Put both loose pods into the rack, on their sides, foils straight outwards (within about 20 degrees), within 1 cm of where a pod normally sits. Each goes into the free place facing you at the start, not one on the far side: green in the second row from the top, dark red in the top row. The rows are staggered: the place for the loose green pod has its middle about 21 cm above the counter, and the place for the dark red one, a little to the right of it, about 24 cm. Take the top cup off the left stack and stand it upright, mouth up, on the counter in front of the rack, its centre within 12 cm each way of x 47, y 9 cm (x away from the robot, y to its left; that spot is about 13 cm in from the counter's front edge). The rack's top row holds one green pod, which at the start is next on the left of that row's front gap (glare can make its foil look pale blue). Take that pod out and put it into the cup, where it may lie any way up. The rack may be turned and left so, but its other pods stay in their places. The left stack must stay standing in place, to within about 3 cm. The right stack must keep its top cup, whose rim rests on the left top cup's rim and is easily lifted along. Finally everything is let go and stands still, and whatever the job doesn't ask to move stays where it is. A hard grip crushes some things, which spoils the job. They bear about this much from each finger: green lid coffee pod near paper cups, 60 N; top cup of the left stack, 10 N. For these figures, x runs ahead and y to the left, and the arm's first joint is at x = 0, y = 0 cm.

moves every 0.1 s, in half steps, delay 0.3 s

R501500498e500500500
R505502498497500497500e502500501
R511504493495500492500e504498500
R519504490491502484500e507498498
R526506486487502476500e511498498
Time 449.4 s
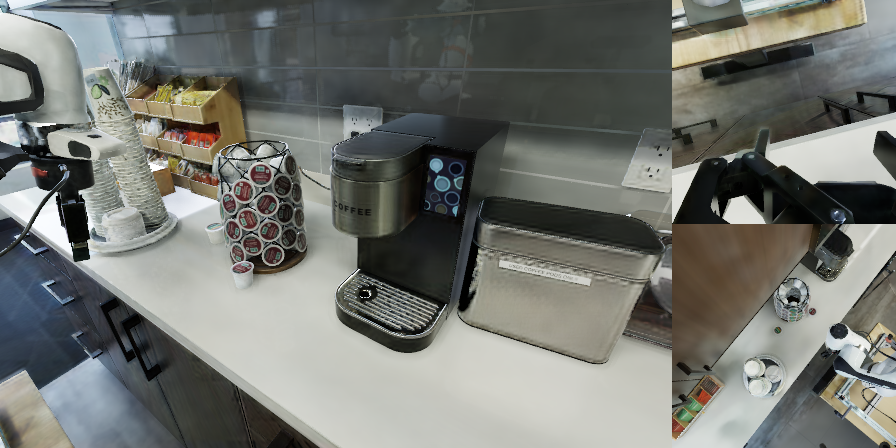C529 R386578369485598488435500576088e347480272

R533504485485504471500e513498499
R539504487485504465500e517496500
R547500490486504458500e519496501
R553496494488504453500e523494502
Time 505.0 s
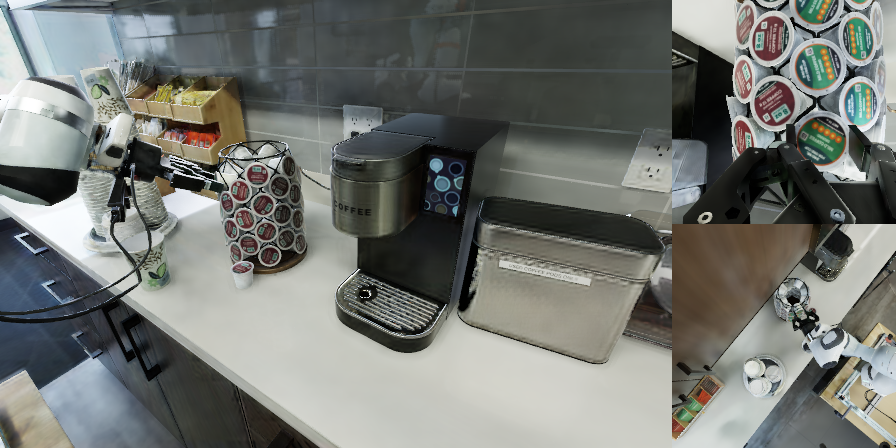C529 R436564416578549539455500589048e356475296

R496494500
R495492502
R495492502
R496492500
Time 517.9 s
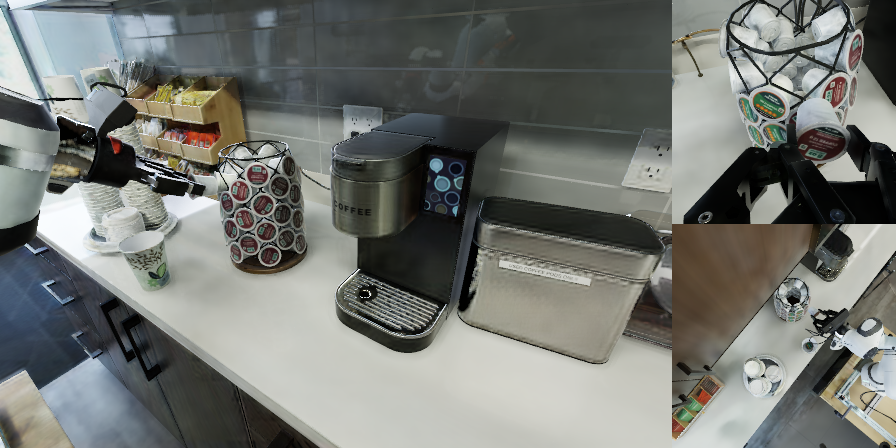C529 R433557396557552564571508430047e381492247

R507490498501494496490
R508492496
R510492497
R508494496
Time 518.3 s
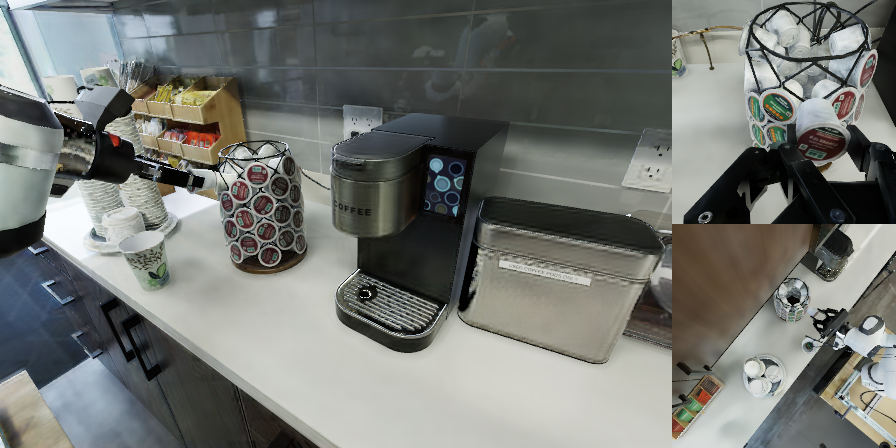C529 R432555397554550568578500437047e381492247

R505496498
hold
hold
hold
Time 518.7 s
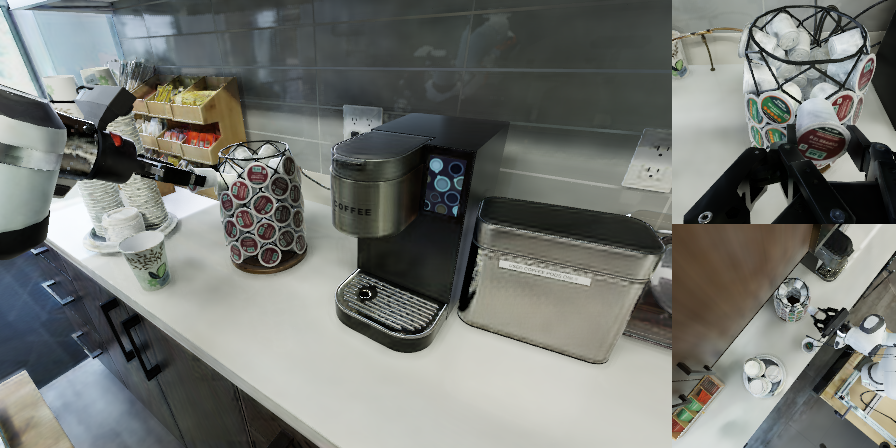C529 R433554397554549569579500438047e381493246

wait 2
R507494515
R517488530
R528494545
R532504552
R530514556
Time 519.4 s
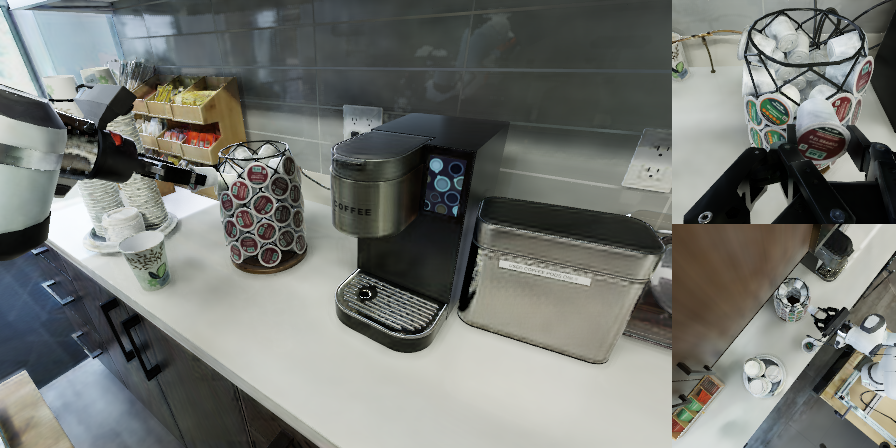C529 R434553397554549569579500439047e382493246

R525518554
R521516548
R518512543
R516510538
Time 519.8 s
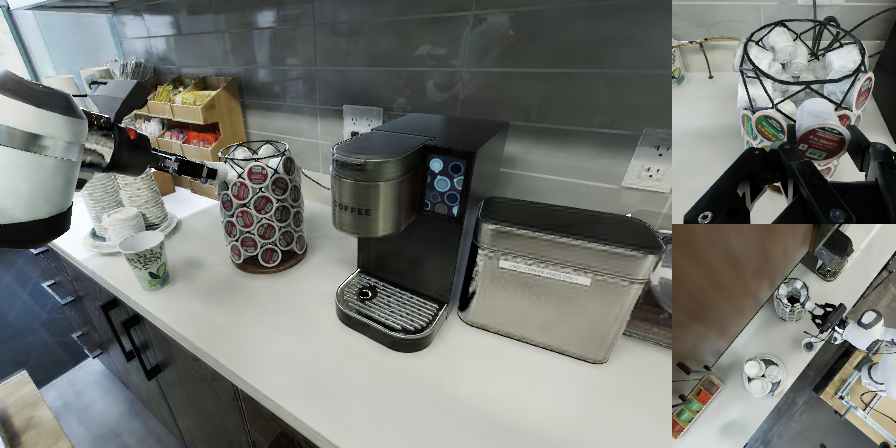C529 R438552401554548569579499439047e386491250

R513510535
R511508534
R510508531
R508508531
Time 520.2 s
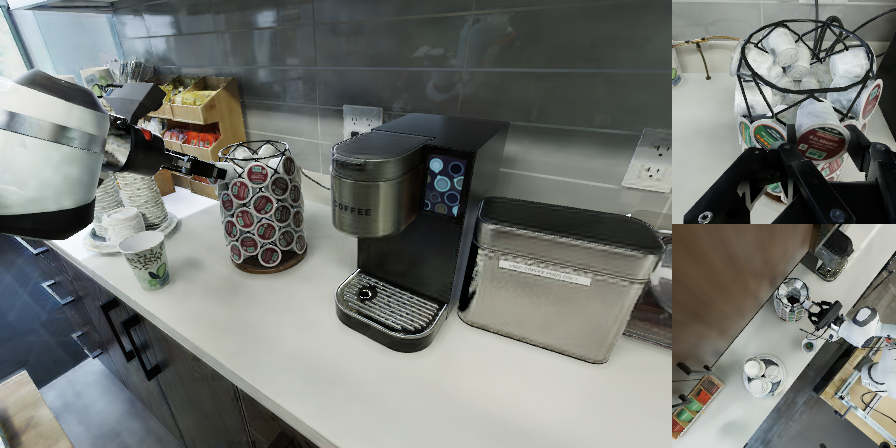C529 R441554405554549569579498439047e389488256

R505506525
R503506520
R499504519
R498504516
